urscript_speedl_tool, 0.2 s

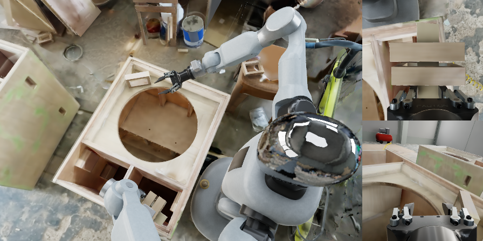R -115 1062 581, -90 36 -25, -34 -20 92, 59. L -164 990 37, -1 100 0, -54 -1 -84, 39. Camera 1875, 0 93 36, 100 0 0

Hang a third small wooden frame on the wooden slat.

speedl(in_tool([-0.051, 0.139, -0.021, -0.08, -0.22, 0.39]), a=5) # right
rq_move(103) # right
speedl(in_tool([-0.001, -0.006, 0.000, 0.05, 0.00, 0.37]), a=5) # left
rq_move(255) # left
